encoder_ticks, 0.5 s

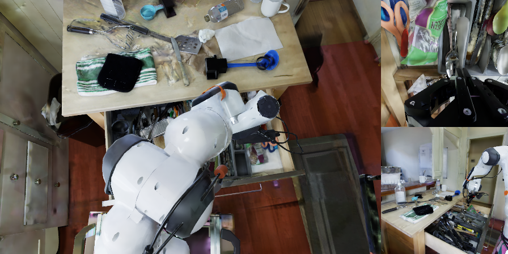R joints -9 18 -27 -129 36 151 -73, 470 -331 -44, 22 3 -97, -13 99 0, 6. Camera 123 -124 933, 31 0 -95, 2 -100 0
1947,2254,1738,582,2456,3762,1222,6

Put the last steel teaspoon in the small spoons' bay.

1893,2343,1809,607,2566,3816,1128,0
